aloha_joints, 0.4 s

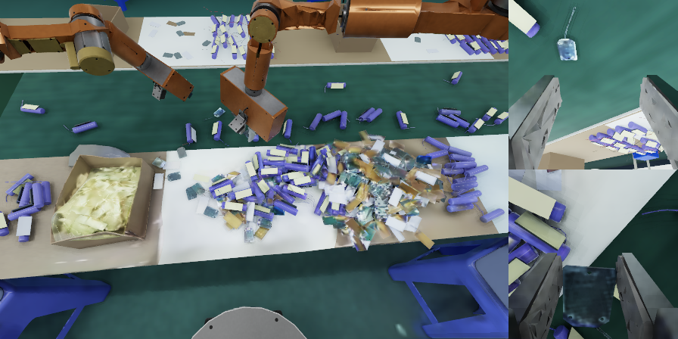R joints 27 77 -2 -70 91 77 -57, 674 -40 114, 2 8 -100, 76 64 6, 24. L joints -26 57 3 -89 -72 56 144, 818 126 135, 35 -33 -88, 69 72 1, 36. Base. Head -6 62. Camera 296 -5 624, 47 -8 -88, -9 -99 4
[-0.456, 0.994, 0.055, -1.561, -1.254, 0.982, 2.515, 0.43, 0.475, 1.345, -0.035, -1.214, 1.586, 1.352, -0.989, 0.28, 0.000, 0.000, 0.000, -0.106, 1.081]

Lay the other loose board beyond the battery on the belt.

[-0.456, 0.994, 0.055, -1.561, -1.254, 0.982, 2.515, 0.42, 0.408, 1.438, -0.026, -0.844, 1.565, 1.285, -1.030, 0.21, 0.000, 0.000, 0.000, -0.104, 1.078]
